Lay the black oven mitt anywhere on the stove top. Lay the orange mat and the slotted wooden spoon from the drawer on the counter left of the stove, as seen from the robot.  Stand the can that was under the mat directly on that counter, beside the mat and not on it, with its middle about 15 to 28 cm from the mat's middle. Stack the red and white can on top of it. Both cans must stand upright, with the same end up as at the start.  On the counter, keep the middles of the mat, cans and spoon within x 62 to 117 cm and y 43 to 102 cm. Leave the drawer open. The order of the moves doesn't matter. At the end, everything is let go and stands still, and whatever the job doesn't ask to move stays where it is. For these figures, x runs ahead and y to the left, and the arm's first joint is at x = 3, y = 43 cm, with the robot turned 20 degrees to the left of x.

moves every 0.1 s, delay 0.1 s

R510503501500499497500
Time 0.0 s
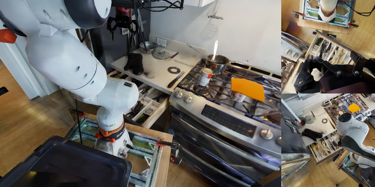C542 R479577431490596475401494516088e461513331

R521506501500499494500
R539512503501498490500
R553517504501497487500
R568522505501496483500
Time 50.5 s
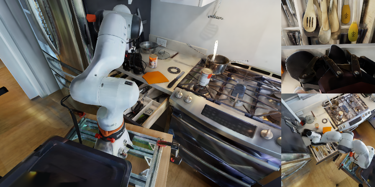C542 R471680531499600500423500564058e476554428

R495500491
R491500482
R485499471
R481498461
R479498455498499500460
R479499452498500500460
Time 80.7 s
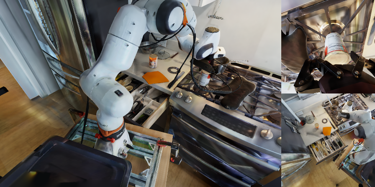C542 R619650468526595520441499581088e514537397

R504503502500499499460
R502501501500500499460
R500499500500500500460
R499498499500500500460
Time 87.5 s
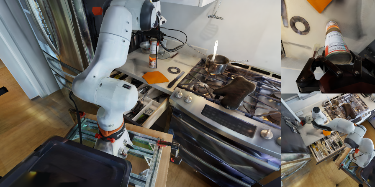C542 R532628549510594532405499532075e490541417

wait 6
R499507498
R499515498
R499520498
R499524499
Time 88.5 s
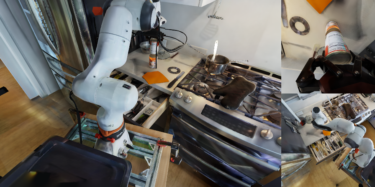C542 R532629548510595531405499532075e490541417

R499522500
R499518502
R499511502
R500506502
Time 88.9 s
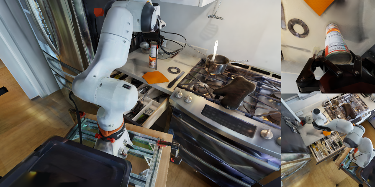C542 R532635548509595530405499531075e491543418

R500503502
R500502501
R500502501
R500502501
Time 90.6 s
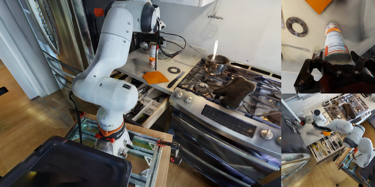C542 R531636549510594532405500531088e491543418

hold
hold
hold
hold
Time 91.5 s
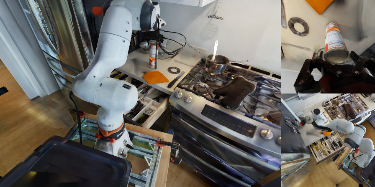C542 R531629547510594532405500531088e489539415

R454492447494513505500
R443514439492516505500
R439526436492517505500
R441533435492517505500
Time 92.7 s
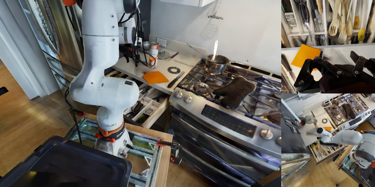C542 R485653500503600505426499567088e474522399

R458552459498511503500
R462549467499510503500
R465547473499509503500
R472539482500507503500
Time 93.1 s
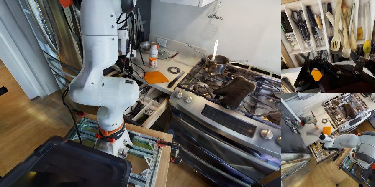C542 R472670484501600499434502575088e471523401

R477532489501506503500
R484520498502505502500
R490512504502504502500
R493506508503503502500
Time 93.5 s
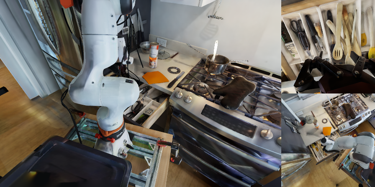C542 R468676479501600497436503577088e469524403

R494504509503502502500
R494504509503502502500
R494504508502502501500
R495505506
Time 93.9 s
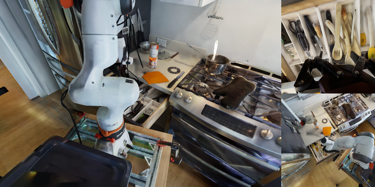C542 R467676479500600498437501578088e469524404

R496505505
R497503504
R499502504
R500500504
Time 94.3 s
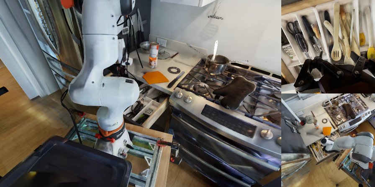C542 R466678480500600499438500578088e469525404

R500499503
hold
hold
hold
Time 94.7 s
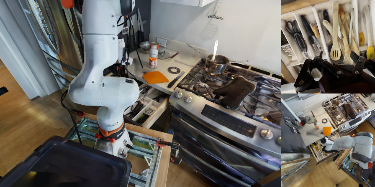C542 R466678481499600500438500578088e469526405

hold
R493506493500500501460
R485511488501499501460
R472521479502499502460
R462528472503500502460
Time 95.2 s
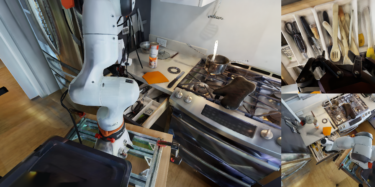C542 R463680480499600500438499578066e468527406

R455533465503500502469
R452535462503500502478
R453537463504500502488
R456538465504500502500
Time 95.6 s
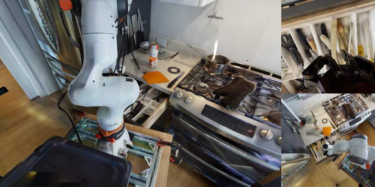C542 R447691470496600502438496578035e463531410

R469540473503500501500
R482541481
R495533491
R502526498
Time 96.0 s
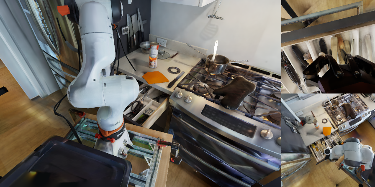C542 R438702462495600503438494578035e456537416

R504518504
R504513506
R503508505
R502504504
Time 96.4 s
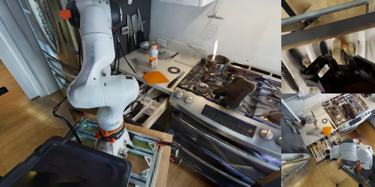C542 R438707462495600503438494578035e455542420

R502501503
R502499502
R502499502
R503499501
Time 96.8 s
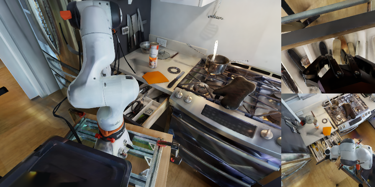C542 R438708462495600504438494578035e455543420

R502499500502499500465
R502500499501499500465
R502500498501499500468
R502500497500499500476
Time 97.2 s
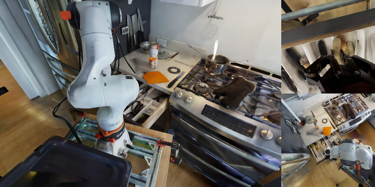C542 R438708463495600505438493578025e454543420

R502500497500499500476
R502500497500499500476
R502500497
R502500497
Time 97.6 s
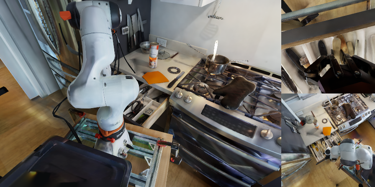C542 R438708463495600506438492578025e454543420

R502500497
R501500497
R501492498
R501485498
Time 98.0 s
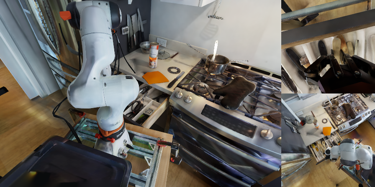C542 R438708463495600506437492578025e454542420

R501472498
R501460498
R502443500
R503429502
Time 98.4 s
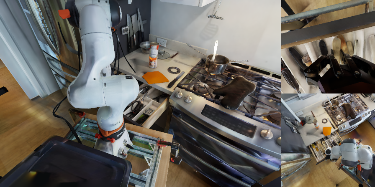C542 R439704462495600506437492578025e455539417

R508420502
R513416501
R518423500
R521431499
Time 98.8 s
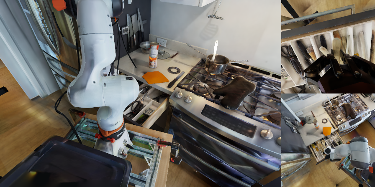C542 R442683464495600506437492577025e461525403

R518446498
R514457498
R507471498
R501481498
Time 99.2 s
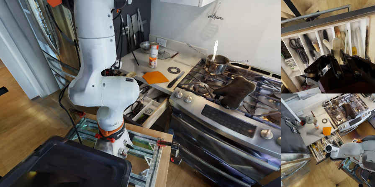C542 R448671464495600506437493577025e464517392

R498487499
R497490500
R497491502
R497490503
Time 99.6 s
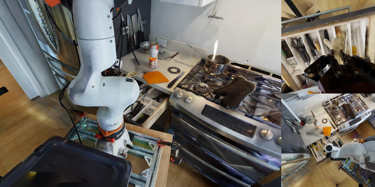C542 R448670463495600505437493577025e465516389

R498491503
R499492503
R499496503
R500499502
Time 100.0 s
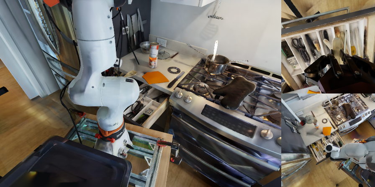C542 R448668463495600506437492577025e465515387

hold
R499502501
R499502501
R499502501
R499502501
R499502501
R499502501
R499502501
R499502501
R505501511499499500490
R510501520499498500490
R520499537499495499490
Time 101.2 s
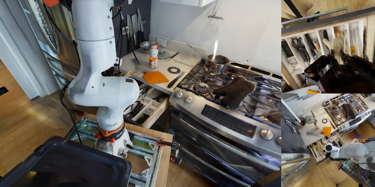C542 R448667465495600505437493577025e465516388

R528499550499494499490
R536499564498492498490
R542500574498490498490
R545502580498488497490
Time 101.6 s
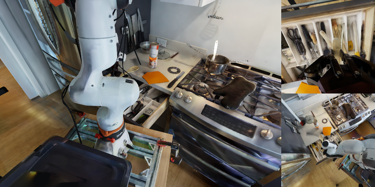C542 R455665478494600504432493573025e467518393

R546503583498488497490
R546504584498488497490
R545504585498488497490
R546506586498488496490
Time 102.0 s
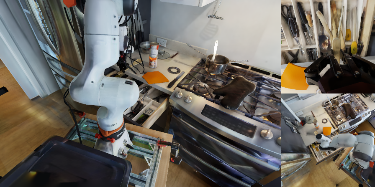C542 R469663504495600502424495564025e473528407

R546508587498488496490
R544519584498489496490
R542530581498491496490
R535540567499493496490
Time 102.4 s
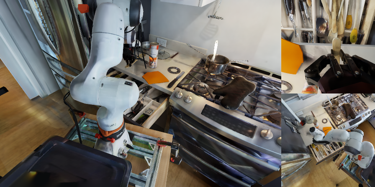C542 R481664525496600499417497556025e478542420

R529546555500495497490
R520542538500497497490
R514534526500498496490
R510519517500499496490
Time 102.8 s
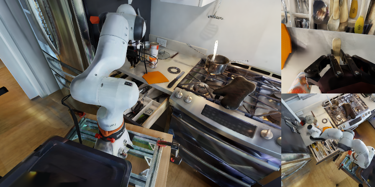C542 R486676536495600498416497554025e480557429

R507507512501499496490
R506499509501499496490
R500500500500500500490
hold
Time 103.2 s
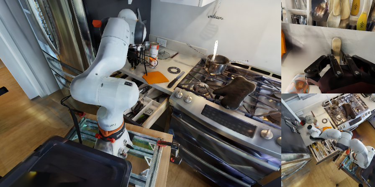C542 R487679538495600498416497554025e481562431

hold
hold
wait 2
R500500500500500500518
R500500500500500500518
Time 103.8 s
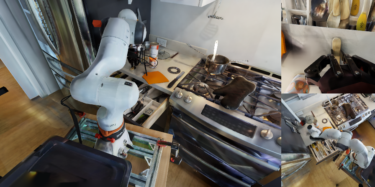C542 R487680538495600498416497554025e481562431

R500500500500500500518
R501500500500500500510
hold
hold
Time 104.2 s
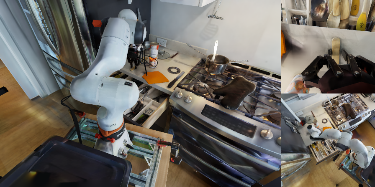C542 R487680538495600498416497554042e481562431

hold
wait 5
R500488500500500499540
R499477499500500499540
R495459490500500499540
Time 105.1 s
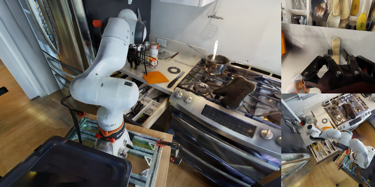C542 R487679538494600498416496554053e481560430

R491444479500500498535
R483437457500500497526
R476436437500500496517
R474442427499501496508
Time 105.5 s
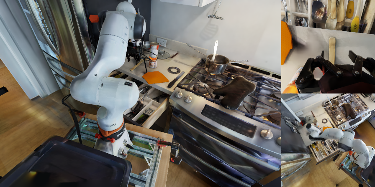C542 R484666536495600499415496553084e480552426

R476449426500502495500
R482460436501503495500
R487470446502503495500
R494482462502503496500
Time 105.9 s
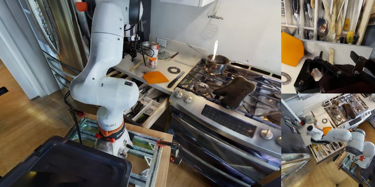C542 R475651518497600498414498552088e476533413

R499491475502503496500
R502496485502503497500
R503499491502503497500
R503499494502503497500
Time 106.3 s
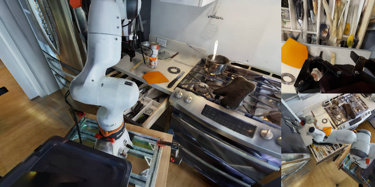C542 R474649513498600497415499552088e475528408

R504498495502503497500
R503497496502502498500
R502497497
R502497498
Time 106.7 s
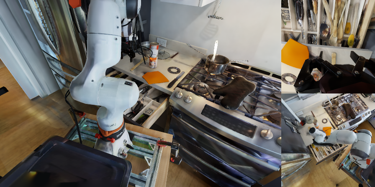C542 R475649512499600499416500554088e474527407

R501499499
hold
hold
R500501501
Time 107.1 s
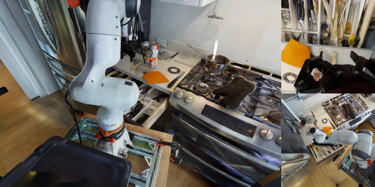C542 R475648512500600500416500554088e474527406

R500501502
R500501502
R500501502
R500501502
R500501502
R500501502
R500501502
R500501502
R500501502
R500501502
R500501502
R500501502
R500501502
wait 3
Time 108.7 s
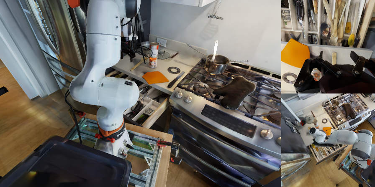C542 R475648512500600500416500554088e474527406

done
